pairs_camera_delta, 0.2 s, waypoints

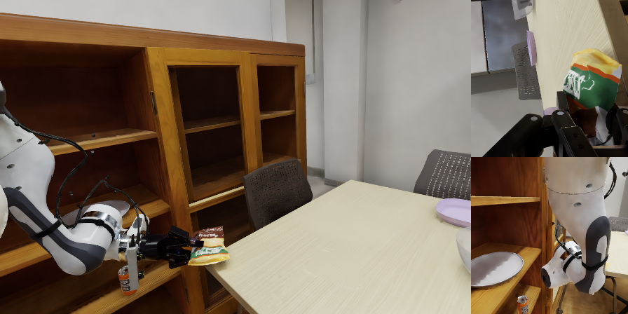R -106 272 681, 100 7 3, -7 95 32, 34. Camera 466, -10 -97 -23

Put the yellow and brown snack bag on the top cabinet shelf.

position x=-1 y=-8 z=-1 rotation rx=-0.8 ry=-0.6 rz=-1.0 grip=-1
